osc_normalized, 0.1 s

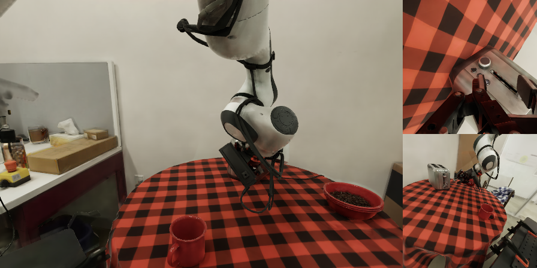R 710 73 131, 47 61 -64, -2 73 68, 43. Camera 110 -308 424, 69 68 -25, 71 -71 0

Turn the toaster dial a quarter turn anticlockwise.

[0.019, 0.002, -0.003, 0.008, -0.005, -0.005, 0.03]
